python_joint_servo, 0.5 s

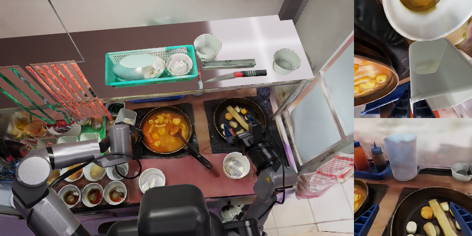R joints -8 -13 -42 -134 123 -78 65, 434 -312 148, 91 27 -31, 27 -96 -5, 101. L joints 63 159 72 -116 -114 -55 23, 484 130 93, 55 0 -83, 37 90 24, 3. Camera 49 -47 1089, 41 -2 -91, -9 -100 -2
right.servo_j([-0.140, -0.227, -0.731, -2.347, 2.140, -1.355, 1.140])
right.gripper.move(0.101)
left.servo_j([1.101, 2.769, 1.263, -2.024, -1.981, -0.965, 0.397])
left.gripper.move(0.003)

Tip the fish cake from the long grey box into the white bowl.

left.servo_j([1.034, 2.758, 1.299, -2.024, -1.886, -1.002, 0.444])
left.gripper.move(0.001)
